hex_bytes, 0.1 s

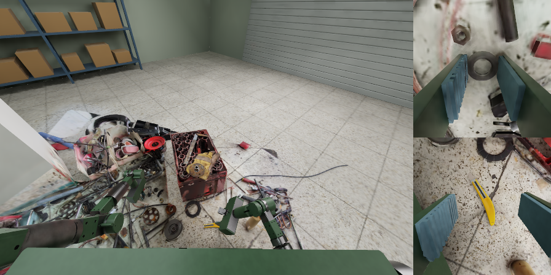R 80 814 252, -38 91 18, 42 0 91, 60. L -446 995 440, 1 100 -1, 11 1 99, 29. Base. Camera 1007, 1 68 73, 100 -1 0

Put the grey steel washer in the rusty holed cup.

8008008008008008004DE81980676980580B802FFF800800800
